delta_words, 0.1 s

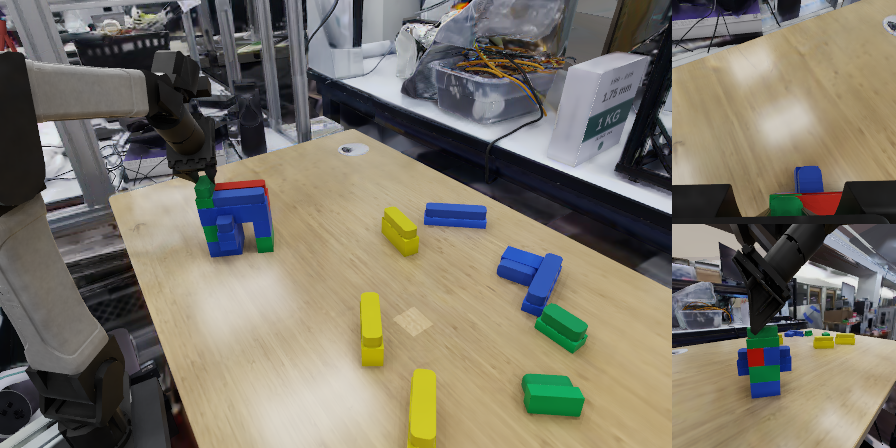R -266 361 710, -5 71 70, 100 -2 8, 22. Camera 514, -3 55 83, 100 5 0

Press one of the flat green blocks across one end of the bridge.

R up 1 away 1 tipaway 0 open 37
